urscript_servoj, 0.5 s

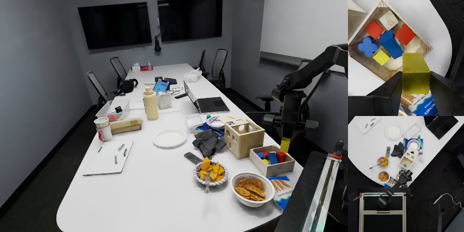R joints -43 107 69 -54 -1 39, 235 -213 160, -2 4 -100, -99 -15 1, 26. Camera 83 550 602, 67 -62 -41, -71 -70 -10
servoj([-0.7481, 1.8717, 1.1980, -0.9352, -0.0150, 0.6770])
rq_move(178)

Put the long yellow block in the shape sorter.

servoj([-0.7797, 1.7807, 1.1951, -0.9661, -0.0681, 1.0104])
rq_move(193)
